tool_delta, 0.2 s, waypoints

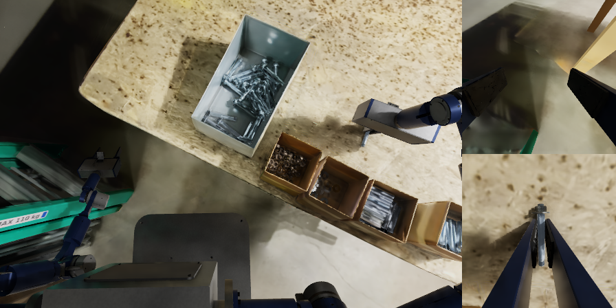R 386 719 238, 10 97 22, 92 -1 -39, 9. L -577 1258 306, -3 66 75, 100 2 3, 86. Base. Camera 735, 0 97 22, 100 0 0

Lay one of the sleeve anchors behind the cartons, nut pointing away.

R500500500500500501491 L500500500 B500500499
